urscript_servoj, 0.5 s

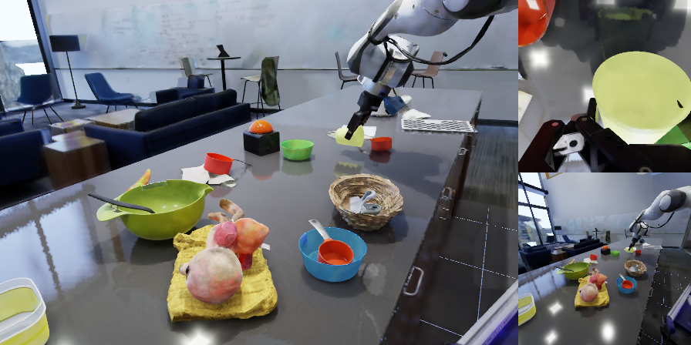R joints -9 33 -17 -97 43 140 -72, 696 -259 72, 37 13 -92, -33 94 0, 70. Camera -28 686 399, 75 -55 -37, -60 -80 -4
servoj([-0.1532, 0.5846, -0.3013, -1.6862, 0.7438, 2.4404, -1.2541])
rq_move(43)

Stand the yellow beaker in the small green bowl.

servoj([-0.1472, 0.5770, -0.3066, -1.6898, 0.7373, 2.4369, -1.2454])
rq_move(166)
